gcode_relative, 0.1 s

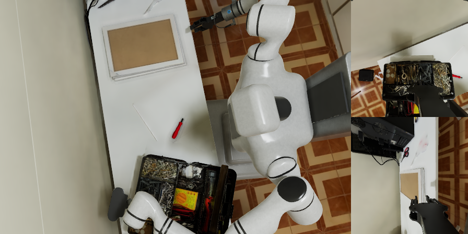R 125 -454 90, 85 8 -53, -52 -5 -85, 37. L 379 228 179, -3 2 -100, -31 -95 -1, 13. Camera 277 112 1301, -2 -15 -99, -99 12 0

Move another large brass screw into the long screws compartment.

T1 G91 G1 X0.0 Y0.0 Z0.0 A0.0 B0.0 C0.0 S37.2
T2 G91 G1 X-2.9 Y-5.6 Z0.7 A-0.1 B0.4 C-0.1 S11.2
